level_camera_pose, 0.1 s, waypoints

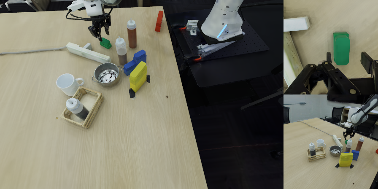R -207 554 640, 1 100 0, 55 0 83, 56. Camera 621, 1 89 45, 100 -1 0
R448639410501600500555500583056

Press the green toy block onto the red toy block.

R448643410500600500555500583056
